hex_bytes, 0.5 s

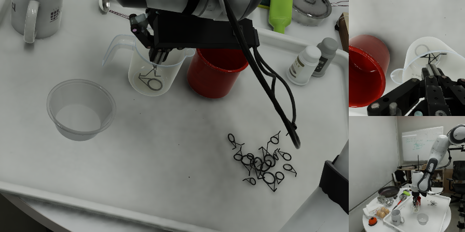R 146 641 632, -2 100 9, -98 0 -20, 2. Camera 705, 21 76 61, 97 -26 0

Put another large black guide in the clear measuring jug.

8017FA7FD800800800FFF
